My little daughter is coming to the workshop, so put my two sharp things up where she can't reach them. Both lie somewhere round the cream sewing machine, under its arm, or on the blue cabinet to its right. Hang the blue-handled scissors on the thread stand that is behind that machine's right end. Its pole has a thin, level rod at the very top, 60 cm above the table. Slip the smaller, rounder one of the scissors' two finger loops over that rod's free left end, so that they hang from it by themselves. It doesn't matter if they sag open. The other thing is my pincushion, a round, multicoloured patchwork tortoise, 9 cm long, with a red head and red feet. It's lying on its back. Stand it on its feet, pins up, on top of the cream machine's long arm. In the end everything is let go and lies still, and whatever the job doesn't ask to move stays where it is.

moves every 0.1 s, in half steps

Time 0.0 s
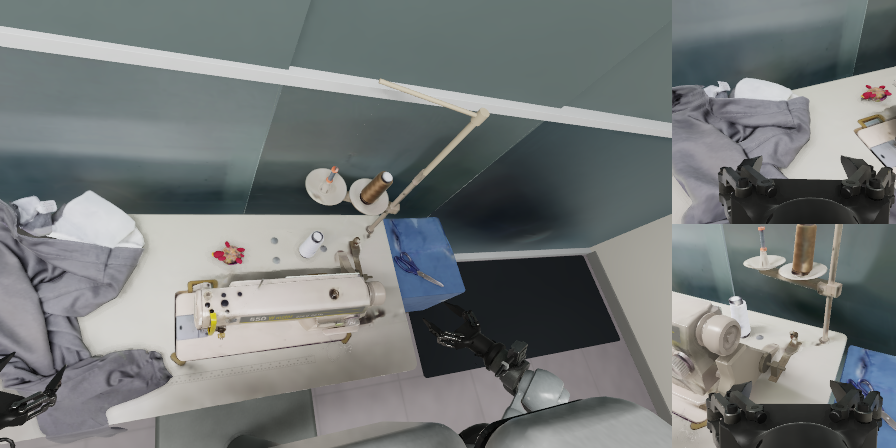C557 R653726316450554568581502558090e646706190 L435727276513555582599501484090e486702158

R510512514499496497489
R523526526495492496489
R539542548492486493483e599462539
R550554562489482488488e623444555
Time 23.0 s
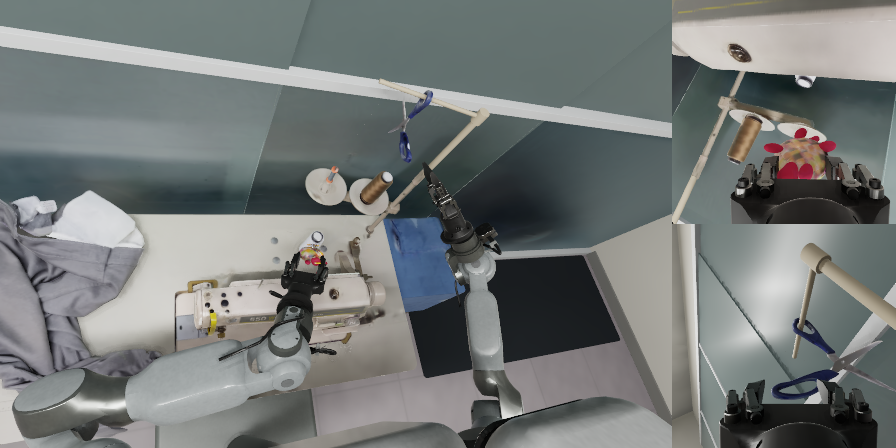C557 R604649373429445545510555583062e670700249 L559703339534540585408533521050e455697247

L514512450534508511490
L507512450537510509490
L505518445537514509490
L496522444536514511490
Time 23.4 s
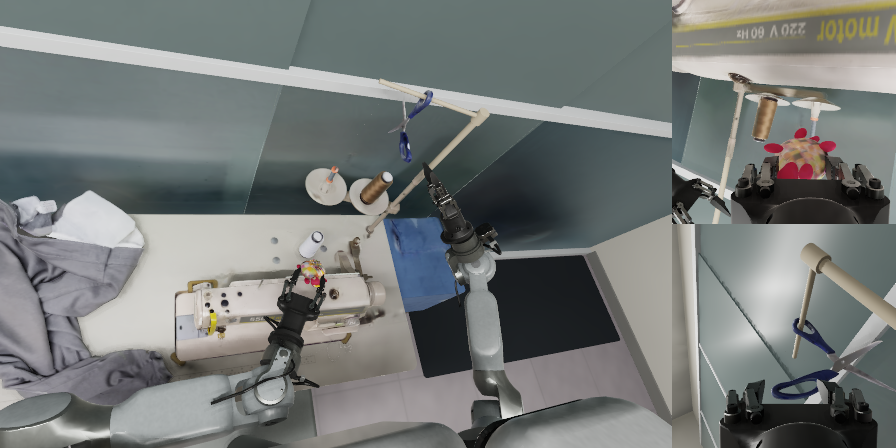C557 R604649373429445545510555583062e670700249 L560702329538516591408519535050e448696238

L494526452534514511490e467488450
L494530458532514510490e473486460
L494538473526512510490
L497544482522512511490
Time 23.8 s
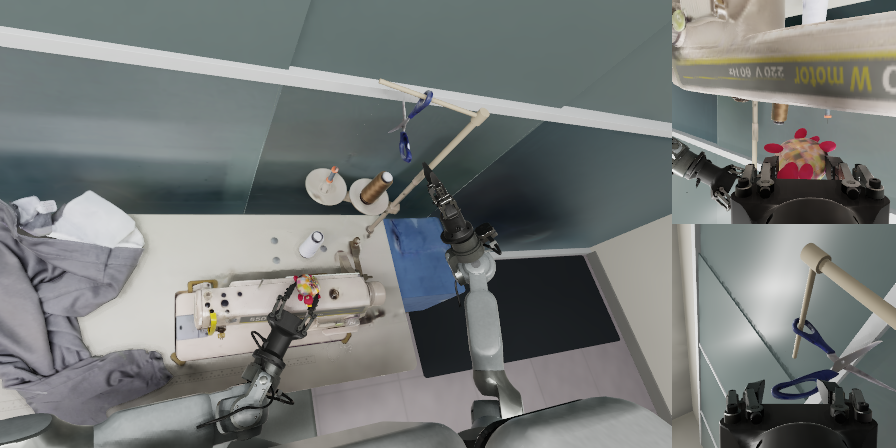C557 R604649373429445545510555583062e670700249 L560705322547497588412504547050e443694231

L498540493515508507490
L499540497505502504490
L501528498
L503520497e501496517
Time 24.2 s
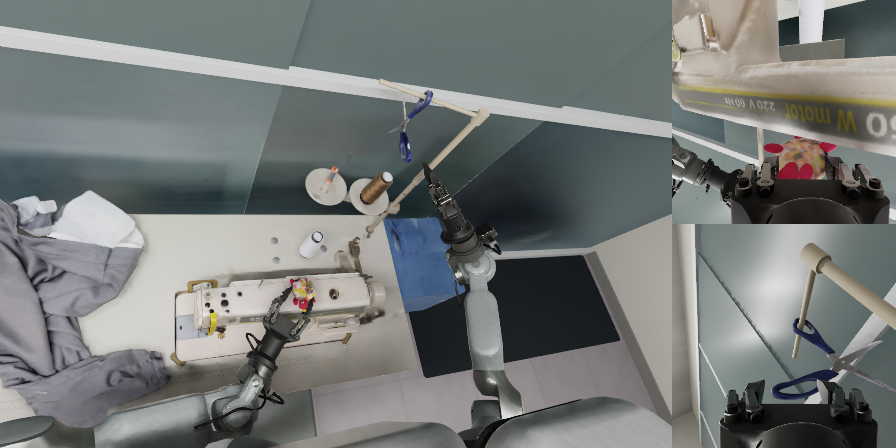C557 R604649373429445545510555583062e670700249 L559711321548494587412500548050e443694230

L503512499e499494516
L504504499
hold
hold
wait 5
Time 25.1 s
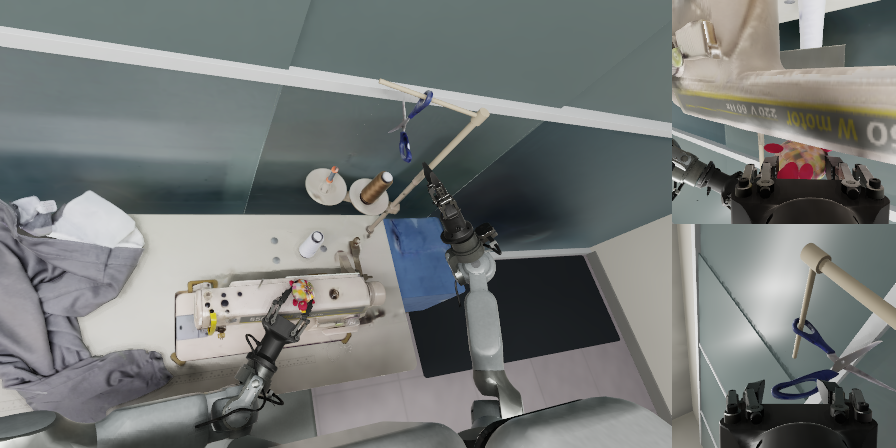C557 R604649373429445545510555583062e670700249 L559712321548494587413500549050e443693232

L502500501500502500540
L500500500500502500540
L497500501499500502535
L498502499499500502516
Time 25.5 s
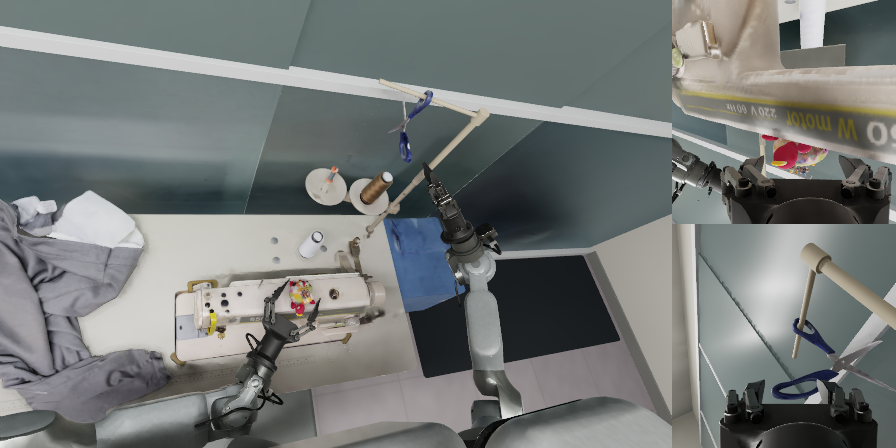C557 R604649373429445545510555583062e670700249 L559712321549494587413499549087e443693232

L499498497e498492514
L499498497e497490518
L493496487
L488496477
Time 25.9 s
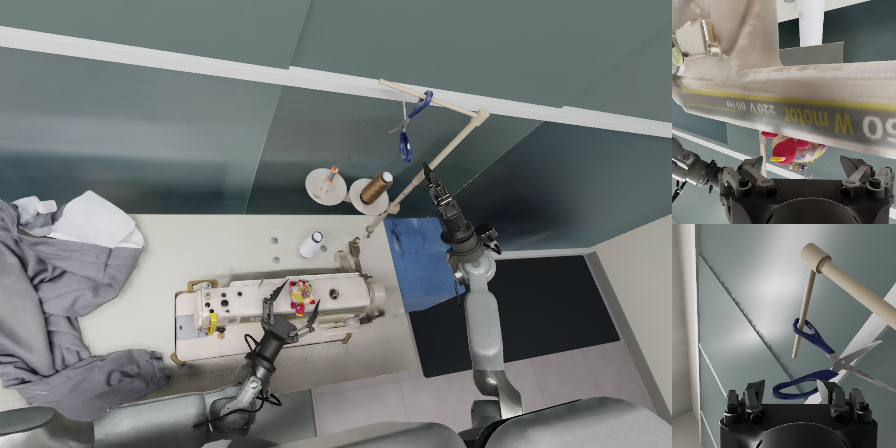C557 R604649373429445545510555583062e670700249 L558711319549494587413499549089e442691233

L482494459497500495500
L476488444494500492500
L472488435490502484500
L471486432488502477500
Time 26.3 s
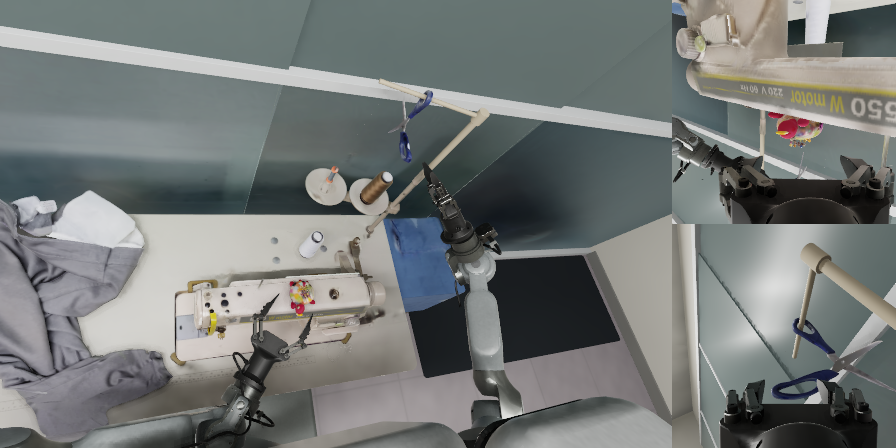C557 R604649373429445545510555583062e670700249 L554709310549493587413506550089e437688227

L473490439488502479500
L475490446490502480500
L483492461492502485500
L491498474492502491500
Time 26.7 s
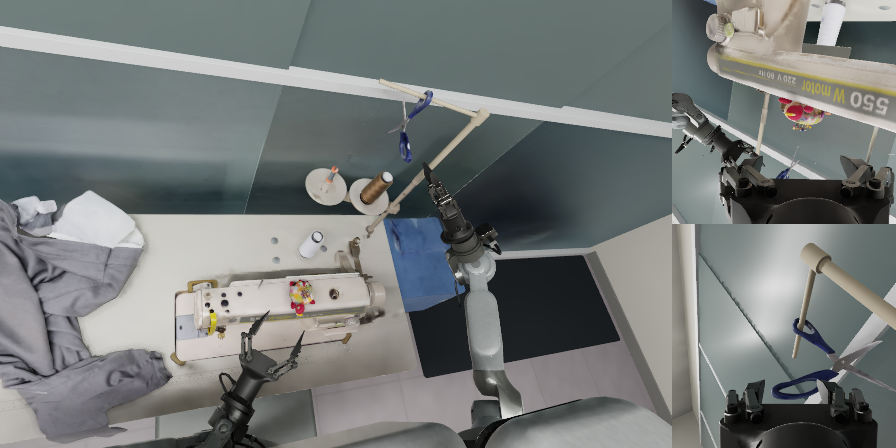C557 R604649373429445545510555583062e670700249 L549706300550492587416522550089e433683219

L495500488e496498478
L500502494e501504484
L498502499
hold
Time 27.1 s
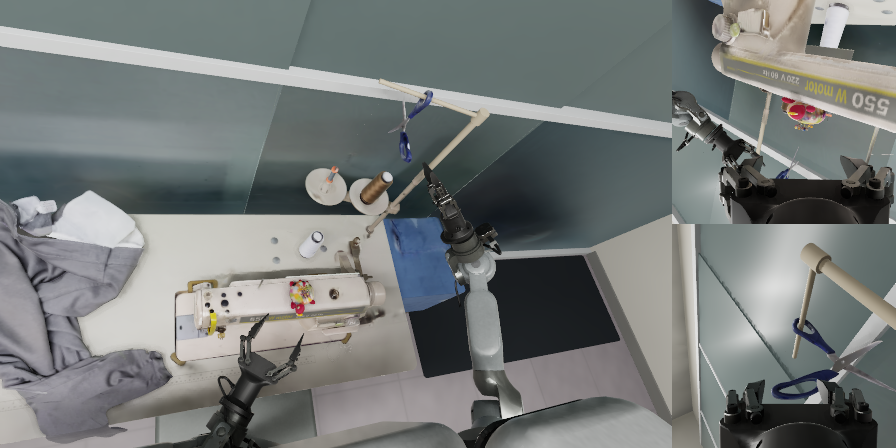C557 R604649373429445545510555583062e670700249 L548706298550493586417523550089e433683217

hold
hold
hold
hold
hold
